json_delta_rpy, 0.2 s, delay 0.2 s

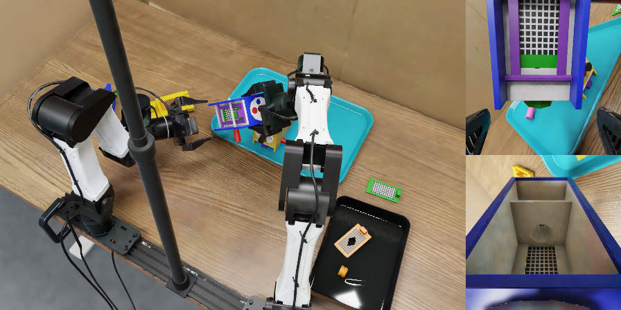R 373 50 205, -7 79 -61, -53 -55 -65, 70. L 340 156 140, 76 -63 -14, -57 -55 -61, 89. Camera -259 -285 1067, 48 29 -83, 51 -86 -1

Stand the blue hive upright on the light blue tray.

{"right": {"position": {"x": -14.3, "y": -16.3, "z": 18.4}, "rotation": {"roll": -2.6, "pitch": -4.2, "yaw": 0.3}, "grip": 0.32}, "left": {"position": {"x": -0.2, "y": 0.4, "z": 0.0}, "grip": 1.00}}
